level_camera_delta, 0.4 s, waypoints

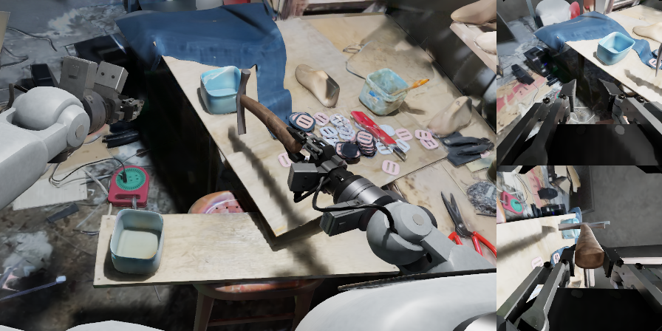R 141 649 534, -50 25 83, 4 -95 31, 36. L -184 661 622, 22 62 75, 96 0 -28, 37. Camera 838, 7 81 58, 100 -9 0

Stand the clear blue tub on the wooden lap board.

R538566449475510538464 L500500500500500500501
